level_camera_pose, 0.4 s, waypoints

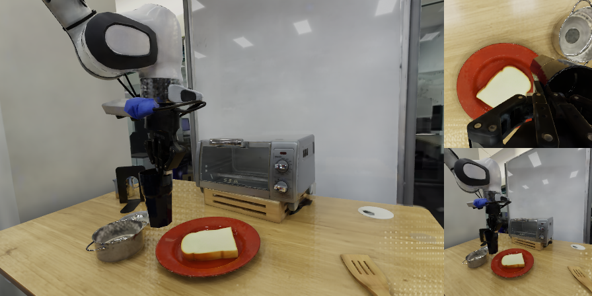R -139 131 485, -9 99 6, -73 -11 68, 5. Camera 326, -1 14 99, 100 6 0
R465533371491599506427489568005

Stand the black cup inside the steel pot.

R440530375495600507441491580000
